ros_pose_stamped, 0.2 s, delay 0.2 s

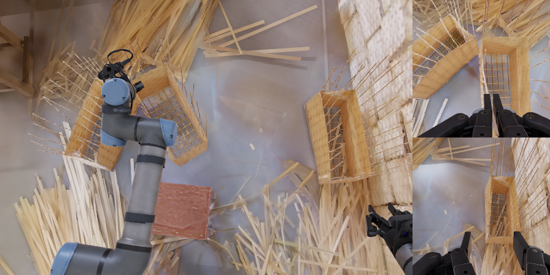R 490 -383 414, 60 15 -79, 24 -97 0, 49. L 795 448 273, 27 21 -94, 60 -80 -1, 5. Camera 438 2 1512, 18 12 -98, 13 -99 -10
right_pose: {position: {x: 0.4899, y: -0.3827, z: 0.4144}, orientation: {x: -0.938, y: -0.115, z: -0.324, w: 0.041}}
right_gripper: {position: 0.0487}
left_pose: {position: {x: 0.7952, y: 0.4479, z: 0.2727}, orientation: {x: -0.936, y: -0.308, z: -0.163, w: 0.058}}
left_gripper: {position: 0.0045}

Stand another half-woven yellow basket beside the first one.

right_pose: {position: {x: 0.4902, y: -0.3827, z: 0.4146}, orientation: {x: -0.938, y: -0.115, z: -0.324, w: 0.041}}
right_gripper: {position: 0.0485}
left_pose: {position: {x: 0.7950, y: 0.4440, z: 0.2750}, orientation: {x: -0.935, y: -0.308, z: -0.164, w: 0.058}}
left_gripper: {position: 0.0002}
